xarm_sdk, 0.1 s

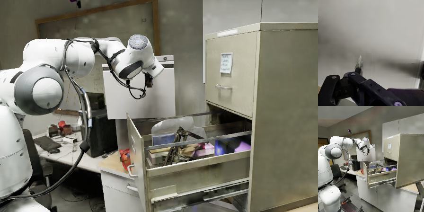R 729 80 575, 79 41 -46, 41 22 89, 88. Camera -173 -556 680, 81 54 -23, 54 -84 -5
arm.set_servo_cartesian([729.1, 79.6, 575.1, 117.7, 0.2, 117.6])
arm.set_gripper_position(850)

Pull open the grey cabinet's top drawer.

arm.set_servo_cartesian([683.7, 52.9, 528.8, 122.7, -0.1, 118.8])
